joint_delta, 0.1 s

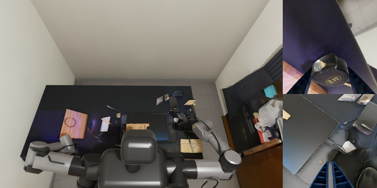R joints 0 -93 13 -112 83 -38 63, 368 -334 158, 40 35 -85, 66 -75 0, 6. L joints -46 101 -98 -115 -138 -34 -30, 196 512 40, 13 22 -97, -86 51 1, 61. Camera -96 -41 1402, 51 0 -86, 1 -100 0

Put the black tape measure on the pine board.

R500500500500500500500499 L487526504480521493520459
